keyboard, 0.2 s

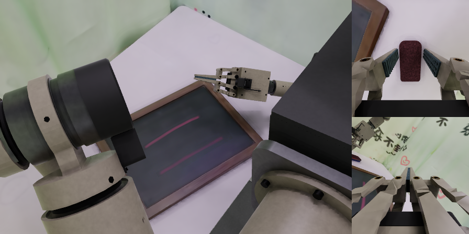R 64 678 591, -97 -22 -2, 13 -63 76, 0. L -193 805 267, 18 98 -10, -46 0 -89, 49. Camera 861, 0 82 57, 100 0 0

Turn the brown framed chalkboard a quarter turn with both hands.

L> r12 x43
